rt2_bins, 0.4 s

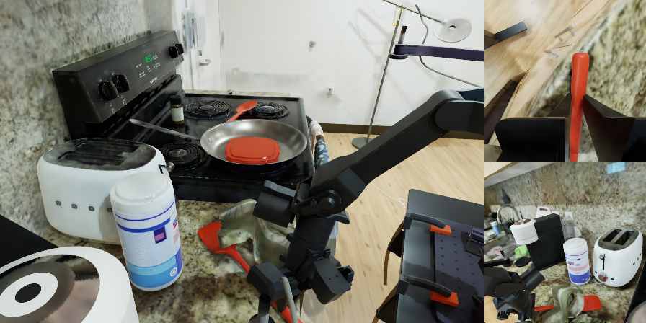R 344 26 17, 20 27 -94, 61 72 33, 10. Camera 327 406 519, 21 -85 -49, -97 -25 0

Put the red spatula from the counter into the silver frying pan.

0 175 135 136 127 130 81 255
